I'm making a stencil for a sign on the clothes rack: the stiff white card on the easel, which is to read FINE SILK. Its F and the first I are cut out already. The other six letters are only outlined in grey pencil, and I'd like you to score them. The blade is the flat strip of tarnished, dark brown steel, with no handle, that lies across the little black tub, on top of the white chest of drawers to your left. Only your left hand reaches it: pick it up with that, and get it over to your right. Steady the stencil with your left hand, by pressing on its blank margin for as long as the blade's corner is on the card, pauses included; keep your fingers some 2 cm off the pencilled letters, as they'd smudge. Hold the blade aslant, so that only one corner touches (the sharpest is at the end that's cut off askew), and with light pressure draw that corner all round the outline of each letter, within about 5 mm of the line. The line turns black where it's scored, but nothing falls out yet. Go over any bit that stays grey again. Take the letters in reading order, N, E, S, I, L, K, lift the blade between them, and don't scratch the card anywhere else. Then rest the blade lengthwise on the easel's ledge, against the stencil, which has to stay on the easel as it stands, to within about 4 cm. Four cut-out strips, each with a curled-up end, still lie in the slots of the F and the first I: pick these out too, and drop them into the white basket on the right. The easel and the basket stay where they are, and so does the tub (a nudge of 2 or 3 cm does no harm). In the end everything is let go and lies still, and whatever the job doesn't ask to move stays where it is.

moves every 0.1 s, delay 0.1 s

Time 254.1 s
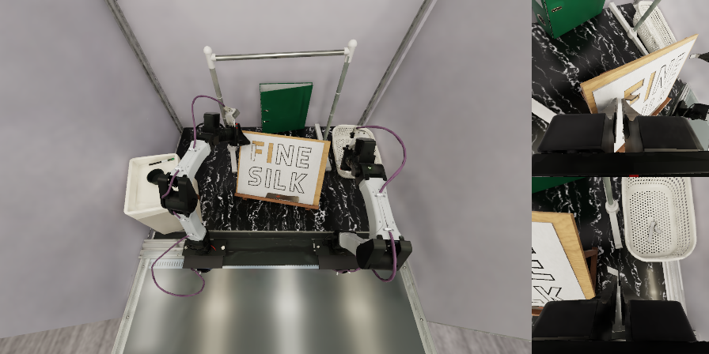C558 R586679385510565576599501487001 L475677415576543548565452441004

R533510559499503502500 L494503500500498503500
R533505563501505502500 L494503500500497503500
R534507563501507502500 L494503500500497503500
R535512561499509502500 L494503500500497503500
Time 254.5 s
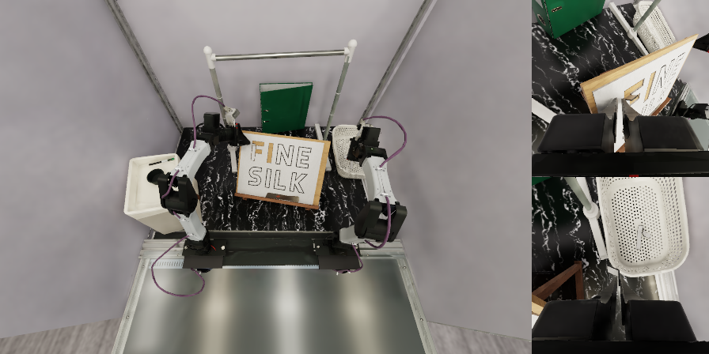C558 R600686401516570569598500478001 L475677415576543548565452441004

R537517558498512502500 L494503499500497503500
R540526551498509502500 L494503499500497503500
R542533545499505501500 L494503500500497503500
R535535530 L494503499500497503500
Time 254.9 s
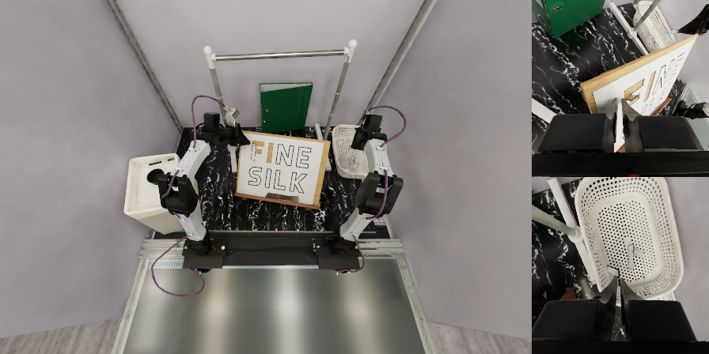C558 R612692418522573565595500468001 L475677415576543548565452441004

R528532522 L494503499500498503500
R515523516503497501500 L494503499500498503500
R507518515504495501500 L494503499500497503500
R501517513503494501500 L494503499500497503500
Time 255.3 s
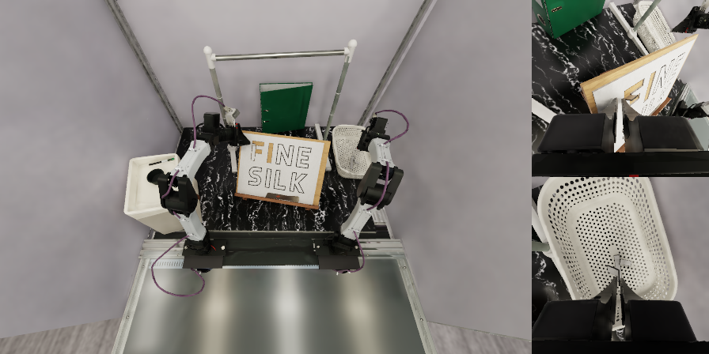C558 R624702422526573563593499462001 L475677415576543548565452441004

R499520510501494502500 L494503499500498503500
R496519506500494502500 L494503499500497503500
R494517504499495503500 L494503499500497503500
R492514503499495503500 L494503499500497503500
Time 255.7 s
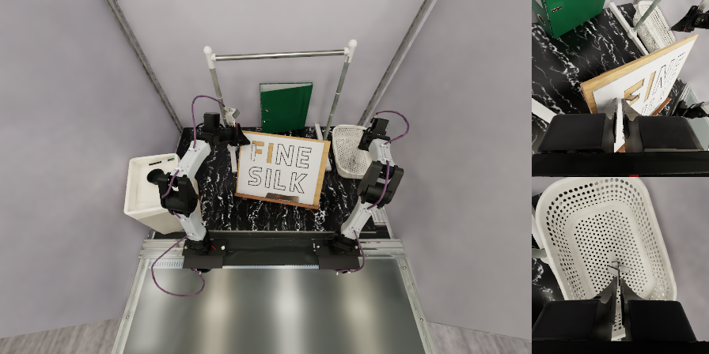C558 R627703425527571565593499463001 L475677415576543548565452441004

R491513503499495503500 L494503499500497503500
R491513503499495503500 L494503499500498503500
R491513503499495503500 L494503499500498503500
R492512502498496503500 L494503499500497503500
